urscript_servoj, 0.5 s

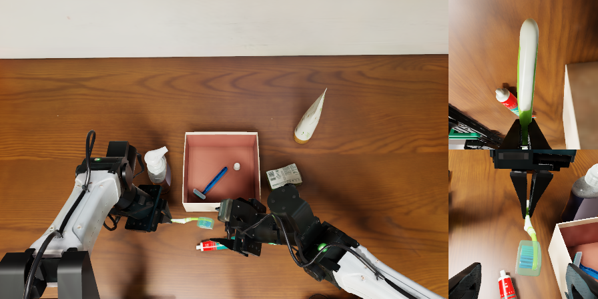R joints 42 72 32 6 -31 -19, 196 48 162, 18 85 -49, 98 -20 1, 62. L joints -1 93 55 -62 29 -75, 226 170 89, -15 -46 -87, 97 -23 -5, 6. Camera 70 50 857, 39 -2 -92, -3 -100 1
servoj([0.7381, 1.2651, 0.5570, 0.1035, -0.5352, -0.3281]) # right
rq_move(87) # right
servoj([-0.0241, 1.6229, 0.9529, -1.0825, 0.5026, -1.3091]) # left
rq_move(238) # left

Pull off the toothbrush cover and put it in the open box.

servoj([0.7910, 1.3744, 0.5836, 0.1858, -0.4590, -0.2755]) # right
rq_move(86) # right
servoj([-0.0365, 1.5931, 0.9496, -1.0801, 0.5345, -1.3112]) # left
rq_move(255) # left
